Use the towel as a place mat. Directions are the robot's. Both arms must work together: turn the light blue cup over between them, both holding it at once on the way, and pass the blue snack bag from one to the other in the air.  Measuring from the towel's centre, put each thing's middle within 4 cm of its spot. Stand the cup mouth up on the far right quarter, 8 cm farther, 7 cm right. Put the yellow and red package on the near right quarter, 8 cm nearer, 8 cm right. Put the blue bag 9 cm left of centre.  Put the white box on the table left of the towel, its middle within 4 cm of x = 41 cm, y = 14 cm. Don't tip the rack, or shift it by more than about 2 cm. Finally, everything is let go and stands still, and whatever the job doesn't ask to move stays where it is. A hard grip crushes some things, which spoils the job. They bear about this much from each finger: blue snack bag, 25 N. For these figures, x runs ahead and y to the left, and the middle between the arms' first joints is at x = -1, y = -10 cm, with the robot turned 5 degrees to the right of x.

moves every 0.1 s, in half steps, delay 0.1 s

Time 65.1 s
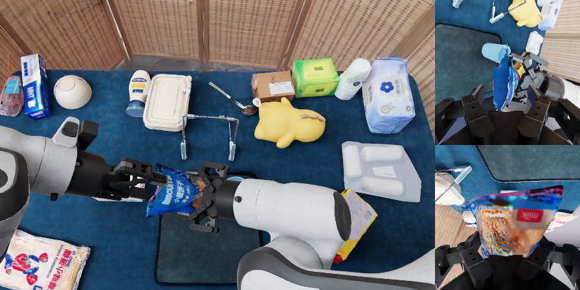C567 R479659287423559524481516403079e604573217 L469643286576564497564425515068e417547181

L537530501
L533526500
L530524500
L516514501
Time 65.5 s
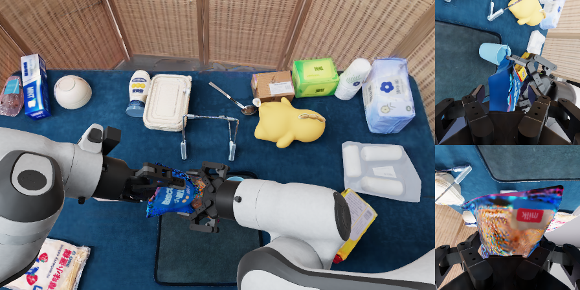C567 R479659287423559524481516403079e604573217 L477649286576564497564425515068e418546186

L504504501
hold
hold
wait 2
L500498500501502499471
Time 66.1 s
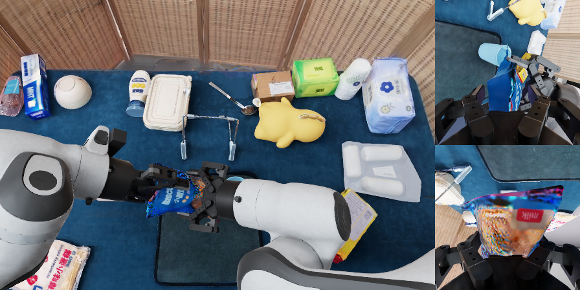C567 R479659287423559524481516403079e604573217 L478651286576564497564425515068e419545188

L501498499501502499471
L500500500500500500474
L501500501500500500484
L501500501500500500493
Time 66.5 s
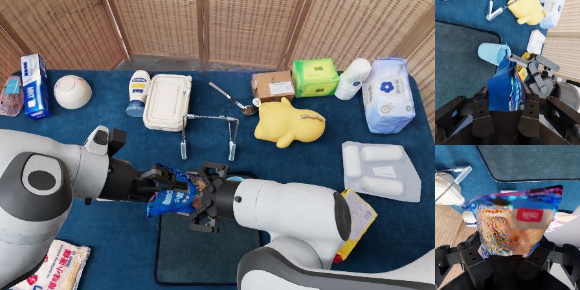C567 R479659287423559524481516403079e604573217 L478650286577564497564424515042e419545187

hold
hold
R500500500500500500506
R500500500500500500506
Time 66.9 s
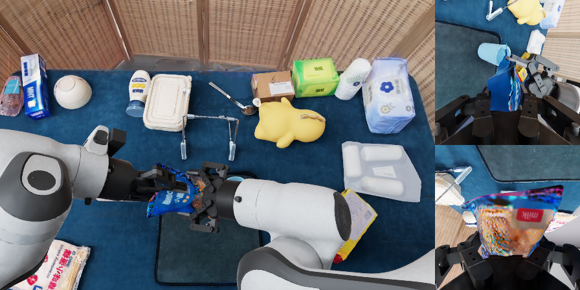C567 R480659287423559524481516403080e604573217 L478650286577564497564424515039e419545188

R507496498
R514492497
R518488495
R517488494
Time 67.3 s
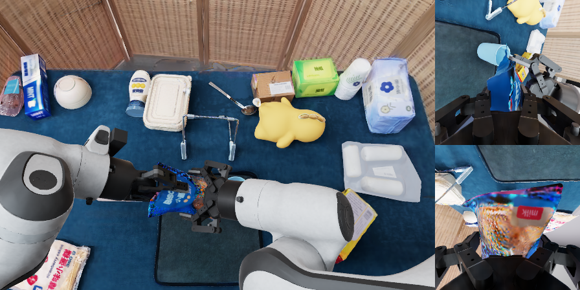C567 R481658287423559525481516403085e605572215 L478650286577564497564424515039e419545188

R517488494
R514488494
R518488495
R518488495
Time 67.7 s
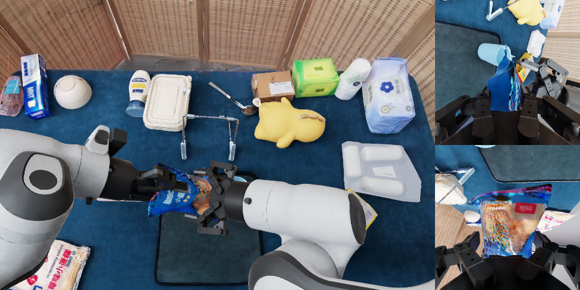C567 R484656286423559525481516403085e608572209 L478651286577564497564424515039e419545188

R527480492
R535474489
R560470485 L494508495501500499500
R577470484 L491518492503502497500
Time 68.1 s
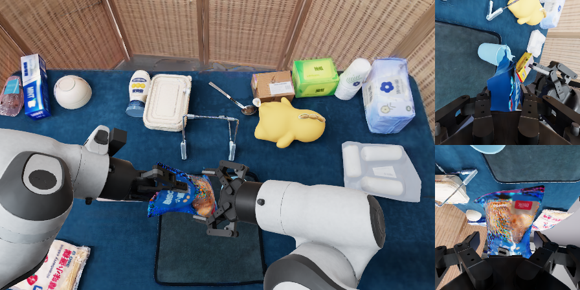C567 R490652285423559525481516403085e612574199 L478651286577564497564424514039e419545188

R604476487500492494500 L484534488505504494500
R620482491500484489500 L482542487505506491500
R629498505496476480500 L478554485505506491500
R625510515496470475500 L475558483507506490500
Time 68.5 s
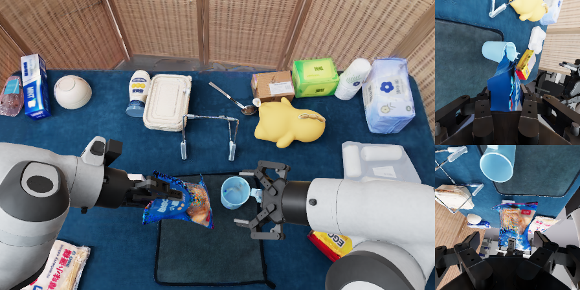C567 R512648283425564519489517402085e618580177 L474658283579561496561421509039e419545192

R620522521495466473500e503502511 L475558483507506490500
R620522524496466475500e501496525 L474558481507506490500
R625524521496468475500 L478556485507506493500
R627522519496468472500 L484558488507506493500
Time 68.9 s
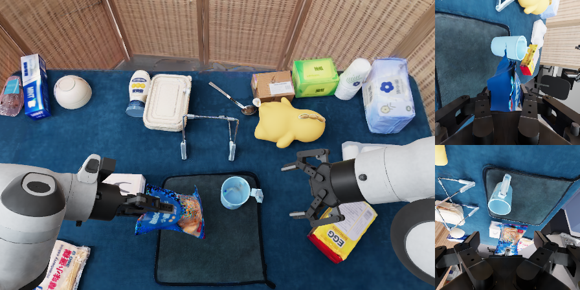C567 R538651286436577501515514402085e618581175 L469670278583556495556417503039e421545203

R624522519496468472500 L493554490504504493500
R624522522495468473500 L496552496
R627524522496468475500 L503548500501502499500
R628522520496466475500 L509544502
